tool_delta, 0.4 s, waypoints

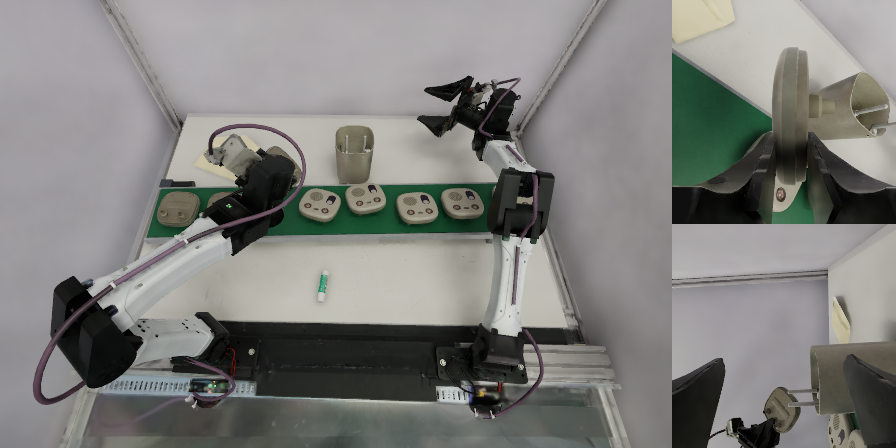R 244 649 750, -76 2 65, 0 100 -4, 88. L -135 602 483, -18 35 92, 73 -58 36, 23. Camera 844, -1 87 50, 100 1 0

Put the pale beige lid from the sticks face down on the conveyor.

R500500500500500500500 L476416517523511430488
